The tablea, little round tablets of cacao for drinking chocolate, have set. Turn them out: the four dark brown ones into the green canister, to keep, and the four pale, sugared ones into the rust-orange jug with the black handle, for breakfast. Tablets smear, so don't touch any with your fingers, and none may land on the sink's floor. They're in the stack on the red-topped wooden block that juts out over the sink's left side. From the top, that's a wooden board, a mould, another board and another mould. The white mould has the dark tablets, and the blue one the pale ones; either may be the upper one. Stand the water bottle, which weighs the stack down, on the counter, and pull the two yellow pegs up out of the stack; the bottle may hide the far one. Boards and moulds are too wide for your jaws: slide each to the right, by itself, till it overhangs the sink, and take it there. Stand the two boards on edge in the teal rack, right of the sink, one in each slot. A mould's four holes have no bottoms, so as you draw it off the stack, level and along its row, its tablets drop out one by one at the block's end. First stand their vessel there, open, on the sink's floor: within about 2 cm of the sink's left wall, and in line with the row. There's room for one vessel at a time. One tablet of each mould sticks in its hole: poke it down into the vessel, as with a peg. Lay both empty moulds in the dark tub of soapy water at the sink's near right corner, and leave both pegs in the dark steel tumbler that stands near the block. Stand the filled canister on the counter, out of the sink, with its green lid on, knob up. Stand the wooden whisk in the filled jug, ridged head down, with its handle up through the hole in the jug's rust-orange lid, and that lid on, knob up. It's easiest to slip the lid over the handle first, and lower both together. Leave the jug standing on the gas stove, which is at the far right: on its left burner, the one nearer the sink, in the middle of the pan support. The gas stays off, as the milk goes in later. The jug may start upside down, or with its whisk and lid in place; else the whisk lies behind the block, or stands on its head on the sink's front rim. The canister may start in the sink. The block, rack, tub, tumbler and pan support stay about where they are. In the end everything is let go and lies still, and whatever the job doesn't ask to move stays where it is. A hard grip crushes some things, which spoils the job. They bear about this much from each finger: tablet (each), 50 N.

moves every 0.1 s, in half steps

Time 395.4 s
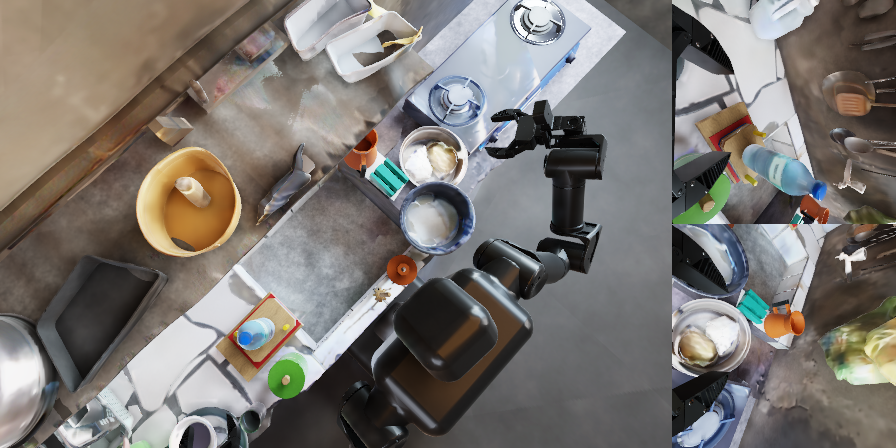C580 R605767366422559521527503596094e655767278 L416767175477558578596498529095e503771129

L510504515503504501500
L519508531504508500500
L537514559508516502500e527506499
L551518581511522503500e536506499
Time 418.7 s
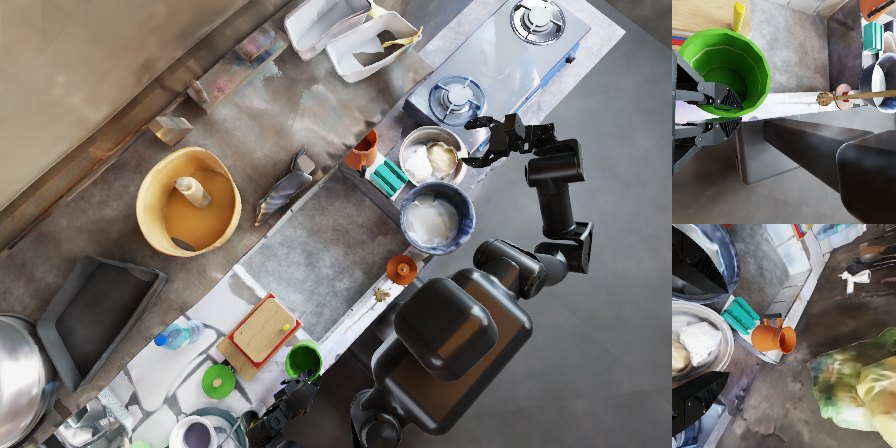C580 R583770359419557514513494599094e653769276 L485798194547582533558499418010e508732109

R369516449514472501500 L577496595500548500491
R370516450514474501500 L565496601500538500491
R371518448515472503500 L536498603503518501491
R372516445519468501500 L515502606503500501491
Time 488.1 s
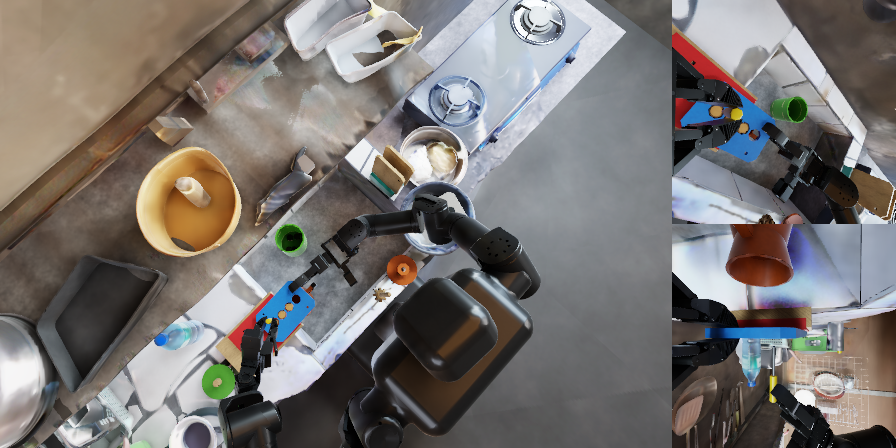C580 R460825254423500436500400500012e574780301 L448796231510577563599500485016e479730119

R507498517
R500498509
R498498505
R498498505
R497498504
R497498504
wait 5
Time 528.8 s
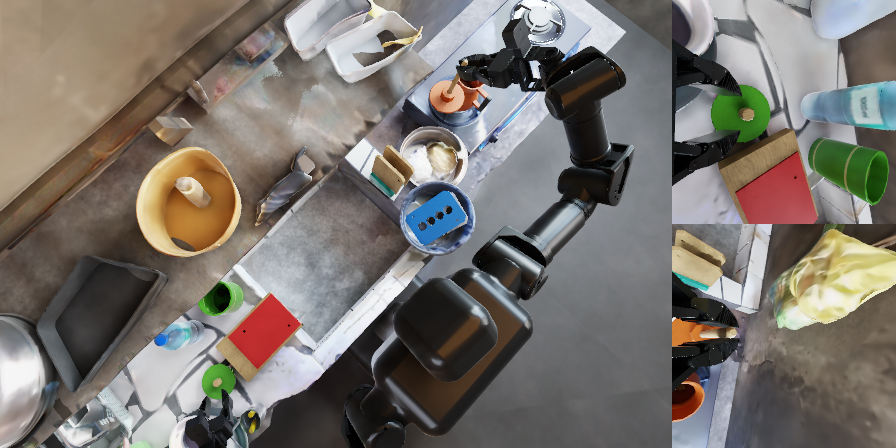C580 R581732400438564545558500581014e652727316 L404819173474577559591500541047e498746114

R533510548498518501490
R513504525500508500490
R504502507
hold
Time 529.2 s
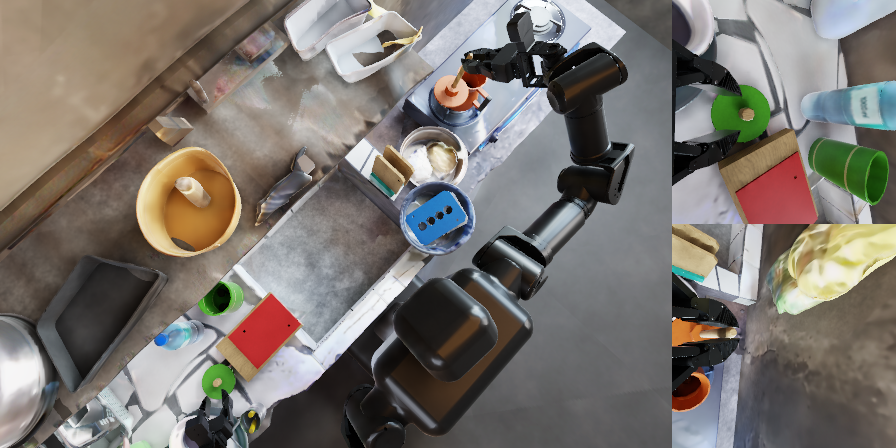C580 R584733405440564548563500578014e651726317 L404819173474577559591500541047e498746114

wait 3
R514500517
R529502532
R559508561
R576510581
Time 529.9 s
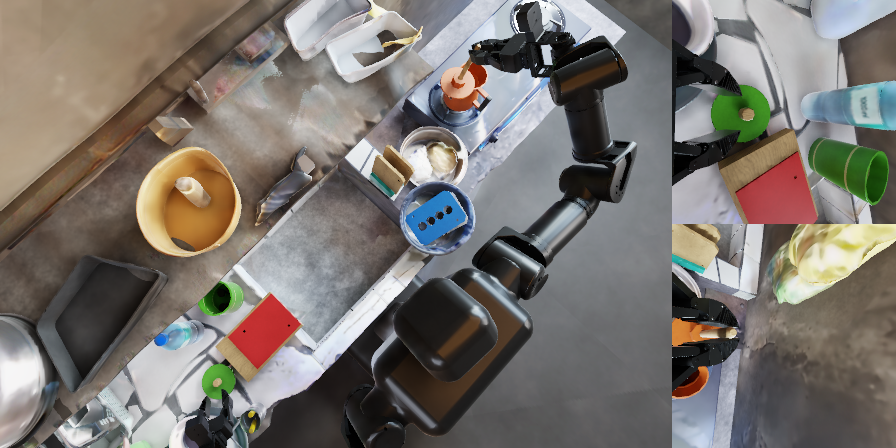C580 R592733413439564548562500579014e651724317 L404819173474577559591500541047e498746114

R594514597
R600514603
R581532581
R563550557497504499490
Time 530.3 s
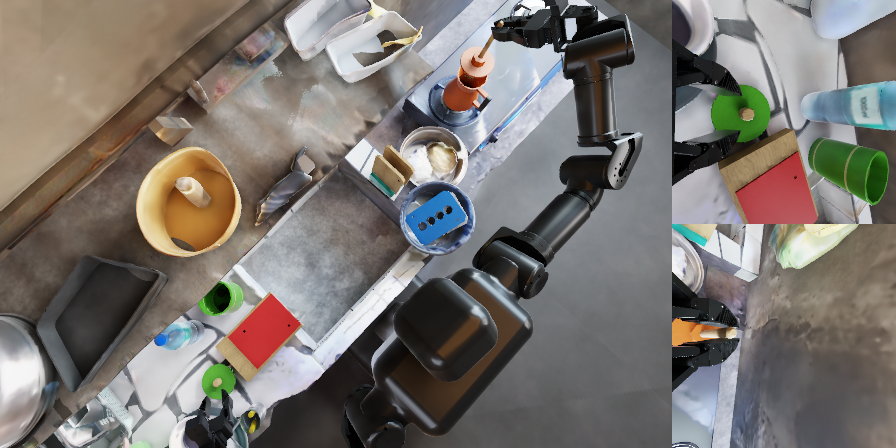C580 R608736431439563548562499579014e647717321 L404819173474577559591500541047e498746114

R531566527
R514570508
R504564498
R502556499
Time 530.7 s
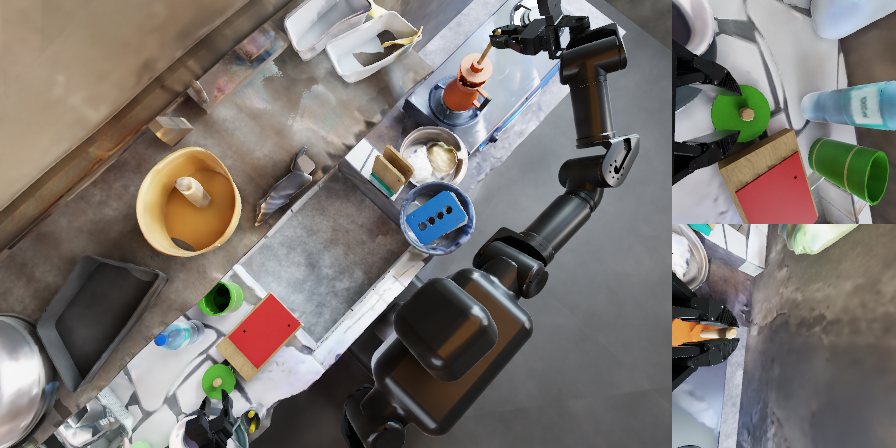C580 R611748433440564548562500578014e648719321 L404819173474577559591500541047e498746114

R500544500
R502540499
R502540499
R501542497
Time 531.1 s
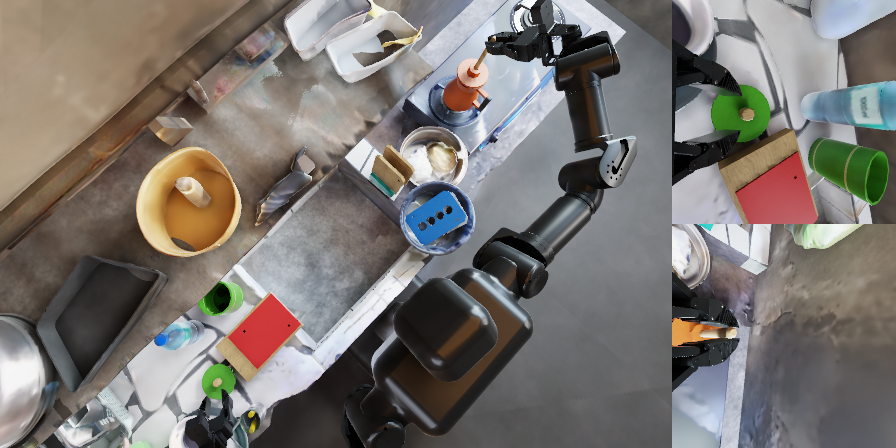C580 R611756434440564548562500578014e649721320 L404819173474577559591500541047e498746114

R502550499
R501558497
R503558496
R504556498
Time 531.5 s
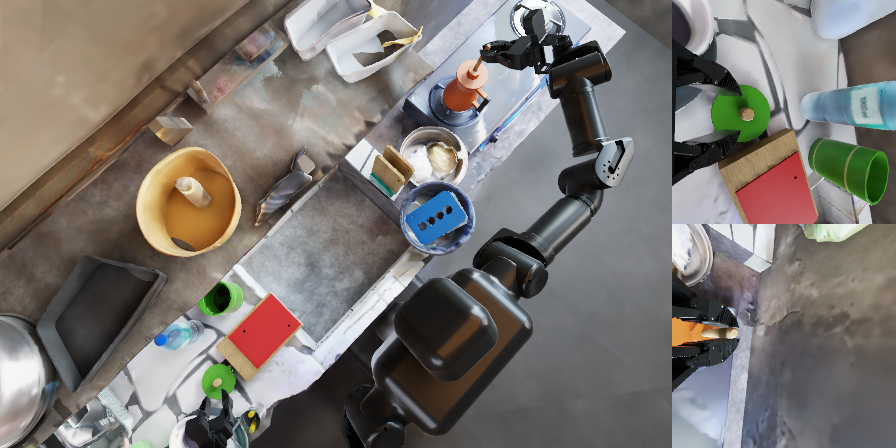C580 R610765434439563548562500578014e649723319 L404819173474577559591500541047e498746114

R504534498
R505518497
R504506498
R504506498
R504506500
R504506500
R502504499
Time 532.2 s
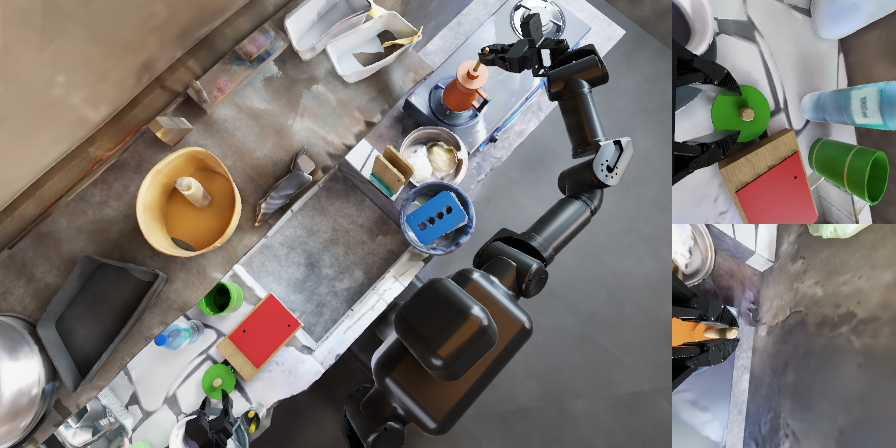C580 R611768433439563548562500578014e649724319 L404819173474577559591500541047e498746114

hold
hold
hold
R502502499499502498528 L497510511
R502502499499502498528 L495520521
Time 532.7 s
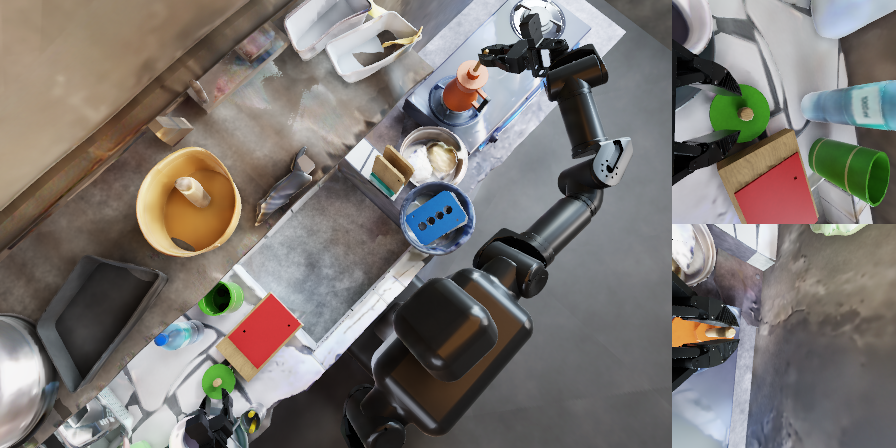C580 R611769433441565548563500578023e650724319 L404820174474577558591500541047e497746114

R511486492500500500531 L491530530
R521470484501500502517 L488538532
R537450468501500502524 L489536529
R549434457501500502518 L492530523
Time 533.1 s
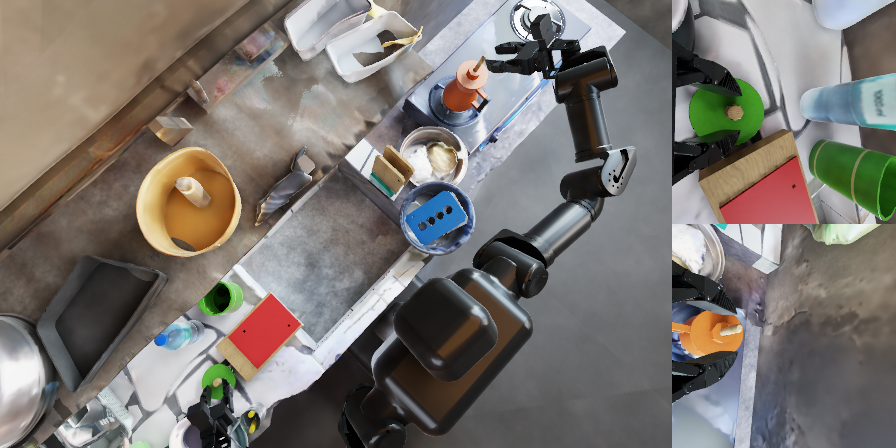C580 R618763428441566547562500578054e653727315 L402827180474577559591500541047e493748117

R543438465504500503520 L495516512500498500460
R530452476504500503512 L497506504500498500460
R514476488501500502507 L498500501500500500462
R504490498 L500500500500500500477
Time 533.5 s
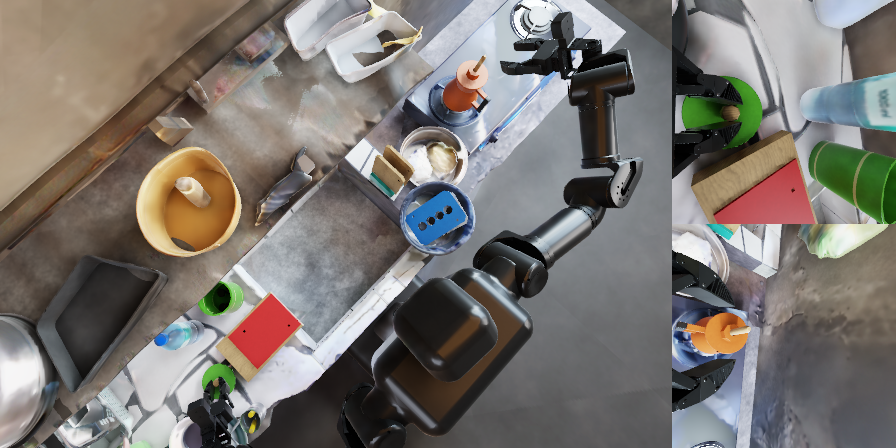C580 R623756424440564548562500578070e656729311 L401828181474577558591500541024e492749117

L500500500500500500477
L500500500500500500477
L500480500
L500460500
L497416504
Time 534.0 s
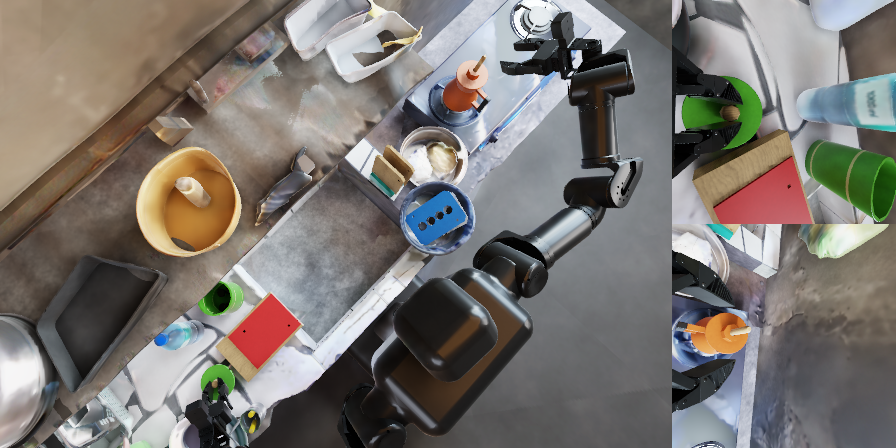C580 R623756424440564548562500578070e656729311 L401823181474577558591499541024e493747117

L499386503
L510378538
L523388572
L539418609
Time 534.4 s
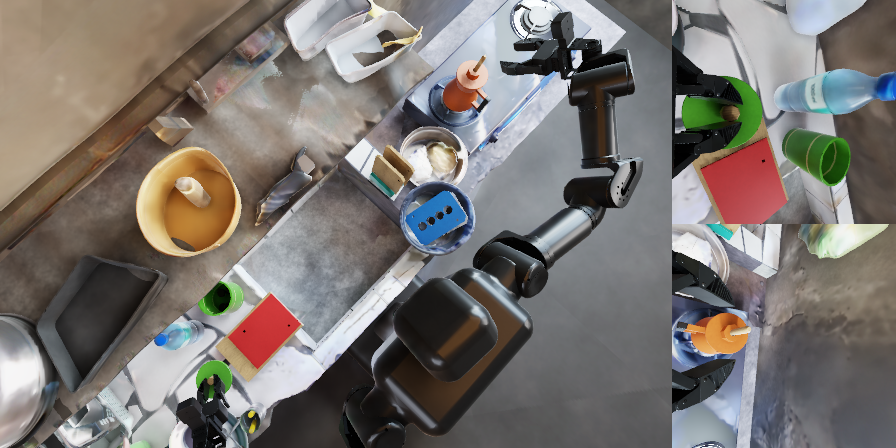C580 R623756424440564548562500578070e656729311 L405802190474577558591499543024e492744115

L541438626e465524524
L548450633e451532536
L547448636
L542450627
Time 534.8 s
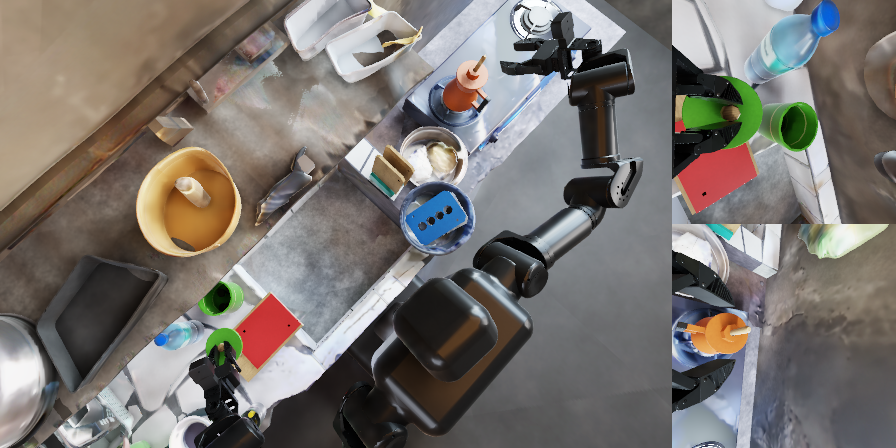C580 R623756424440564548562500578070e656729311 L414793215474577558591499542023e482748122

L539454618
L526464589
L516472562e458472519
L504486528e480472502
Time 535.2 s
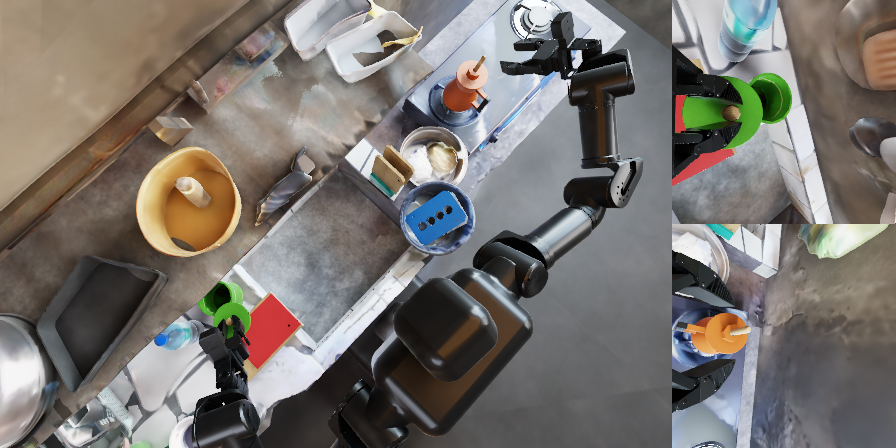C580 R623756424440564548562500578070e656729311 L420787232474577559591500541023e472748129

L498498505
L498504496
hold
hold
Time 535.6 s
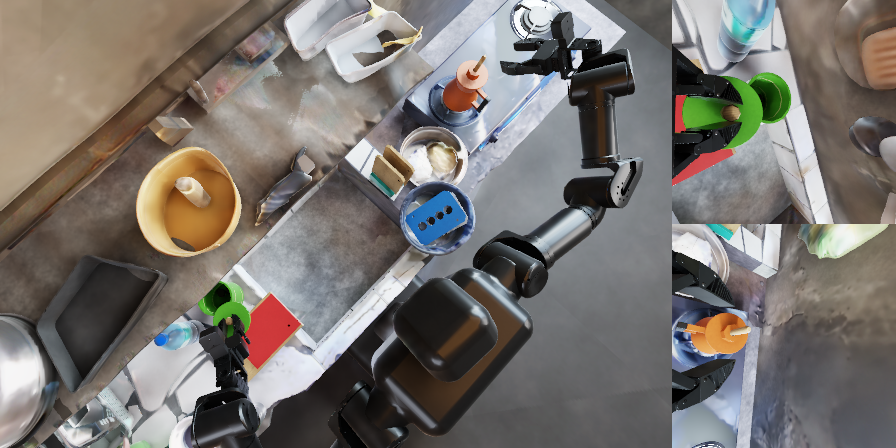C580 R623756424440564548562500578070e656729311 L420787232474577558591500541023e471746130

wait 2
L485500515
L472502529
L453504547
L439506559
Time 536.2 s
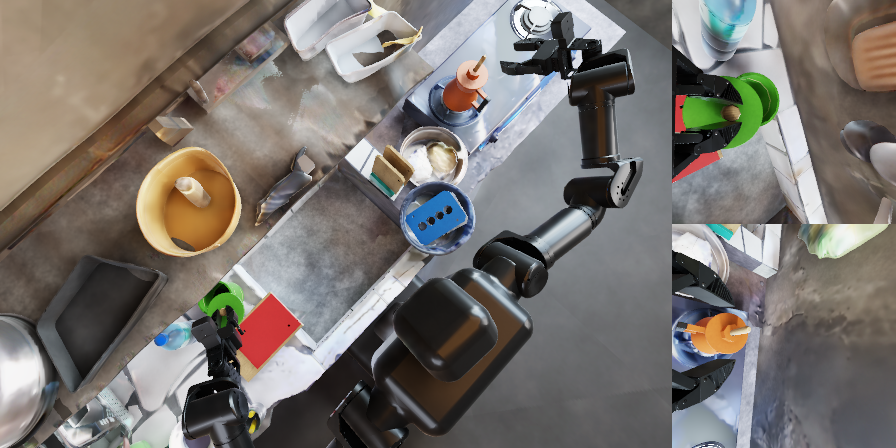C580 R623756424440564548562500578070e656729311 L414787240474576560591499540023e464735133

L438508550
L459510520
L461520521494500501490
L477532517e476454547
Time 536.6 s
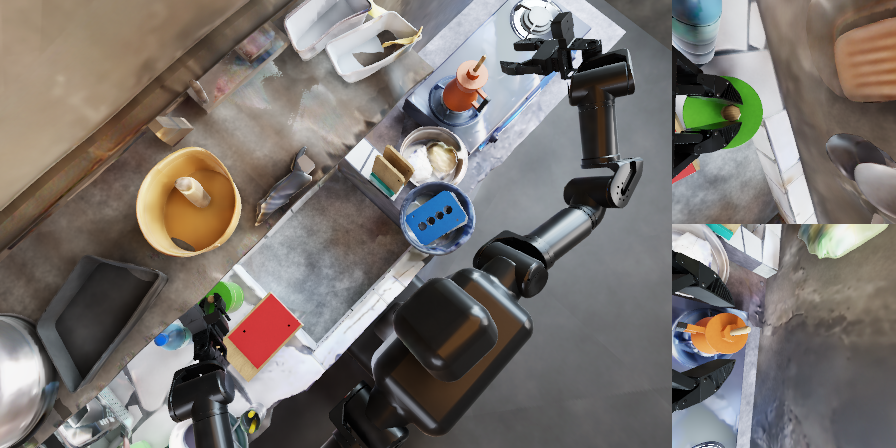C580 R623756424440564548562500578070e656729311 L405788248474576560591500541023e456708142

L486532508
L501538497
L500530500
L498516501500500500523
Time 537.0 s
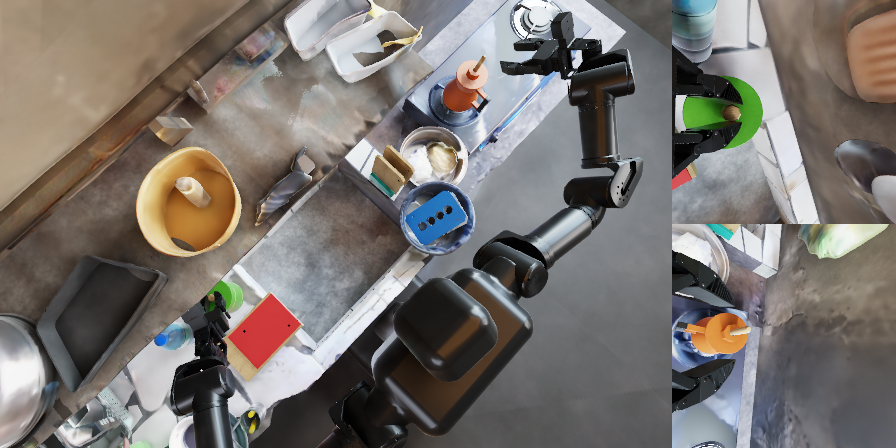C580 R623756424440564548562500578070e656729311 L404793248474576559591500541024e454707145

L499506498500500500523
L501504497499500498520
L502502499500498500508
hold
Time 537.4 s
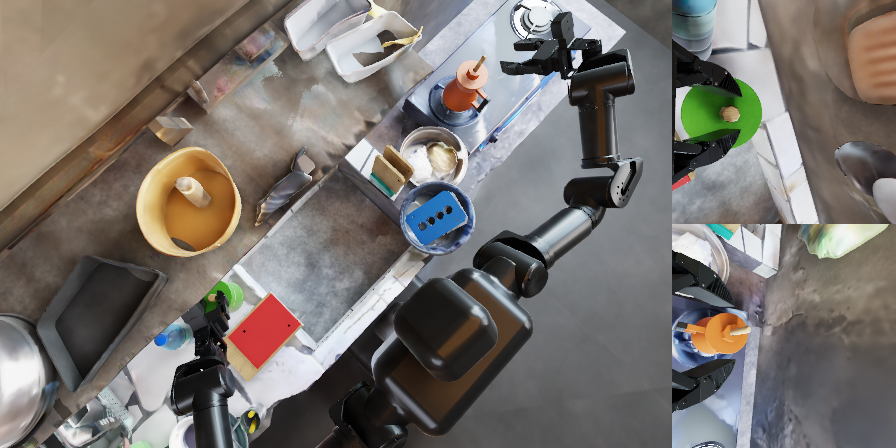C580 R623756424440564548562500578070e656729311 L404794248473576559591500541044e454707145

hold
hold
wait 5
L503486489
L507474480
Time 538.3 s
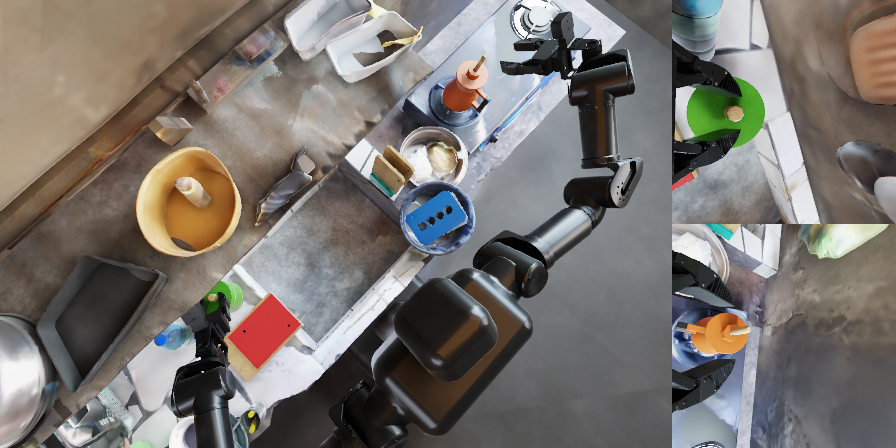C580 R623756424440564548562500578070e656729311 L405793246473577558591500542044e455710143

L514450467
L519438464
L513444486e524618473
L503446494506500503500e514560492
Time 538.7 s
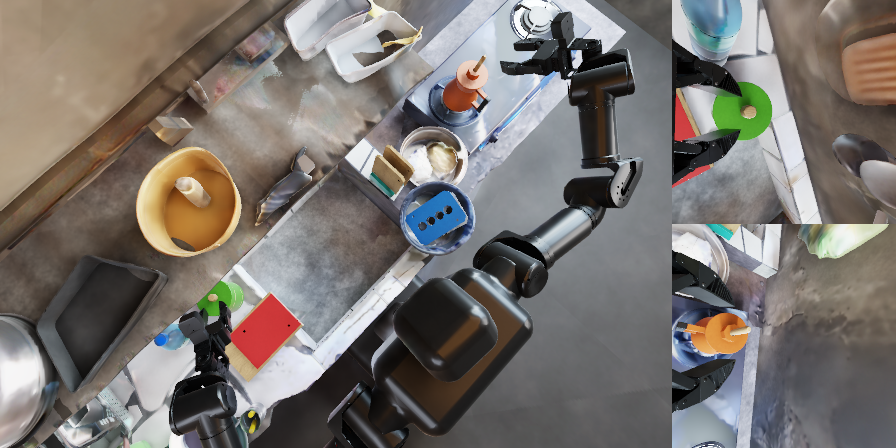C580 R623756424440564548562500578070e656729311 L408784240473577558591500542044e461729134

L503460480
L508480489
L499488498
hold
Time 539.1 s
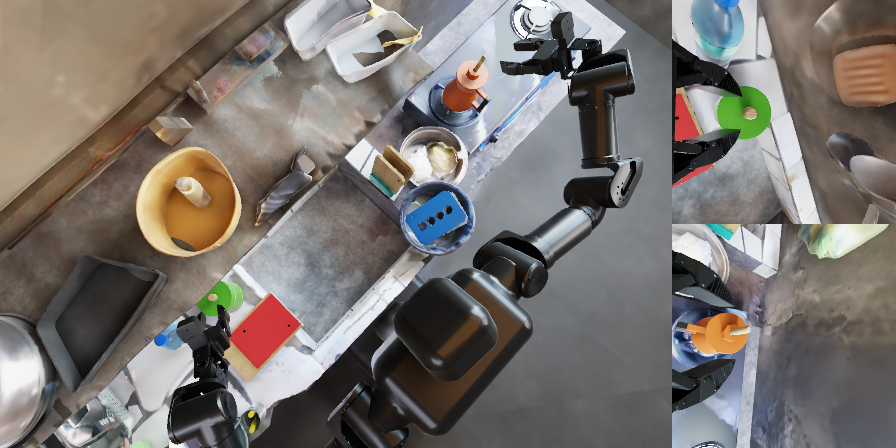C580 R623756424440564548562500578070e656729311 L408780238473576559591501542044e462733134

hold
hold
hold
hold
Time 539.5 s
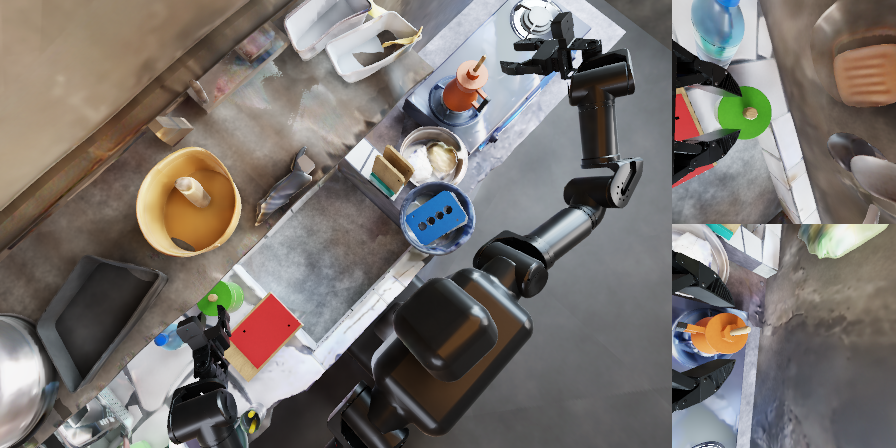C580 R623756424440564548562500578070e656729311 L408781238473576559591500541044e462733134

hold
hold
hold
hold
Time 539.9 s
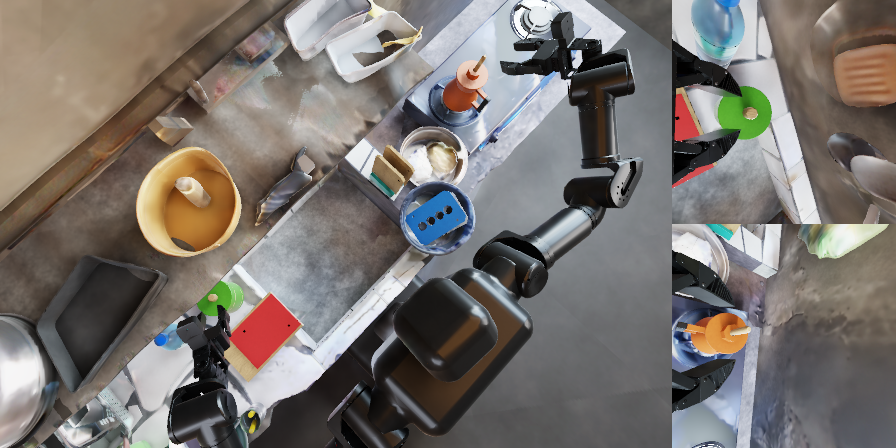C580 R623756424440564548562500578070e656729311 L408781238473576559591501541044e462733134

hold
hold
hold
hold
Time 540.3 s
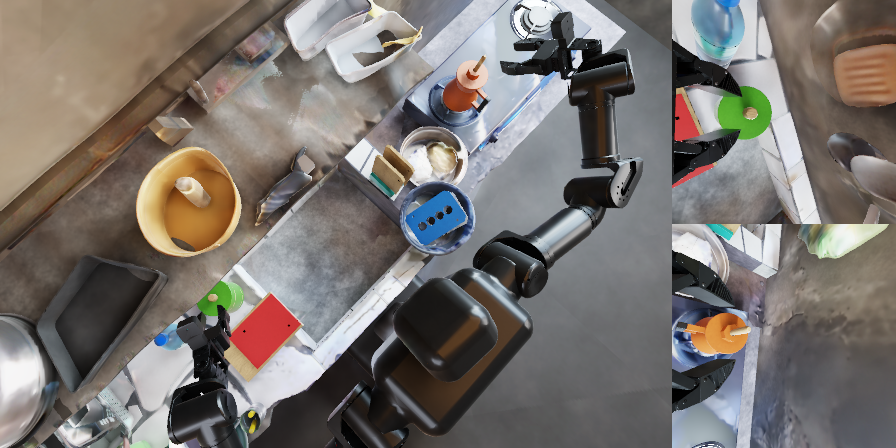C580 R623756424440564548562500578070e656729311 L408781238473576559591501541044e462733134

done
